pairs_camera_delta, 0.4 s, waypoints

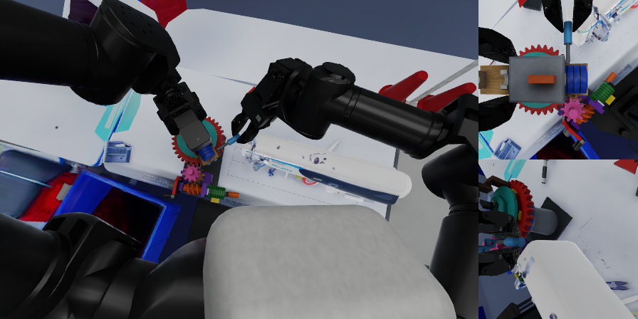R -5 -66 676, -41 43 81, 53 83 -17, 16. L -137 -94 646, 0 21 98, -85 51 -11, 48. Camera 863, 0 -20 -98

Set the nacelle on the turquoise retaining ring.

R: position x=+0 y=+0 z=+0 rotation rx=+0.0 ry=+0.0 rz=+0.0 grip=-16 | L: position x=+0 y=+0 z=+5 rotation rx=+0.2 ry=+0.0 rz=+0.0 grip=-14
